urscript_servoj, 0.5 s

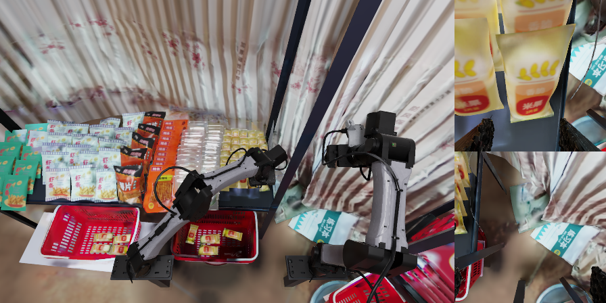R joints -12 77 99 -85 -6 -12, 273 -349 752, 46 1 -89, 1 -100 -1, 94. L joints -56 142 131 -63 -3 -57, 318 -135 500, 20 -18 -96, 0 -98 19, 49. Camera -154 32 1415, 56 -2 -83, 0 -100 2
servoj([-0.2168, 1.3399, 1.7221, -1.4798, -0.1048, -0.2017]) # right
rq_move(0) # right
servoj([-0.9744, 2.4821, 2.2784, -1.0925, -0.0580, -0.9870]) # left
rq_move(122) # left

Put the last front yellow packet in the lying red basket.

servoj([-0.9784, 2.5210, 2.2419, -1.0130, -0.0559, -0.9764]) # left
rq_move(125) # left
